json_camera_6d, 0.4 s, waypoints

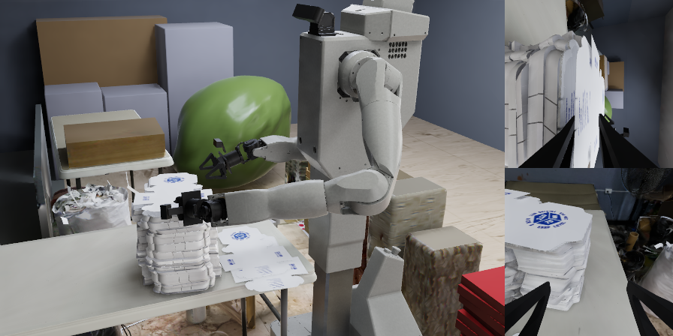R -184 15 2145, -89 42 -18, -34 -34 88, 89. L -234 120 1728, -60 -1 80, -6 -100 -6, 27. Camera 1009, 0 -94 -34
{"right": {"position": [-0.184, 0.015, 2.145], "rotation": [-0.309, -0.840, -0.446, -0.344, -0.339, 0.876], "gripper": 0.089}, "left": {"position": [-0.234, 0.120, 1.728], "rotation": [-0.796, 0.087, -0.600, -0.064, -0.996, -0.060], "gripper": 0.027}}

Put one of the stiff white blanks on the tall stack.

{"right": {"position": [-0.184, 0.015, 2.145], "rotation": [-0.310, -0.840, -0.445, -0.343, -0.338, 0.876], "gripper": 0.089}, "left": {"position": [-0.236, 0.109, 1.729], "rotation": [-0.808, -0.046, -0.587, -0.090, -0.976, 0.200], "gripper": 0.038}}
